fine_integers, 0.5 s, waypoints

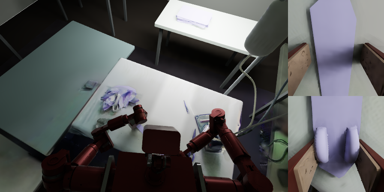R 164 -117 13, 0 1 -100, 59 -81 -1, 35. L 391 99 12, 0 0 -100, 74 -68 -1, 52. Camera -9 51 1142, 50 2 -87, 7 -100 2
16407,-11697,1287,-29787,-9761,-20,3510,39108,9876,1220,-28729,-12592,24,5241

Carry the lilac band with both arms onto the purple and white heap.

16385,-11701,1260,-29800,-9729,-39,0,39107,9873,1221,-28729,-12592,24,0
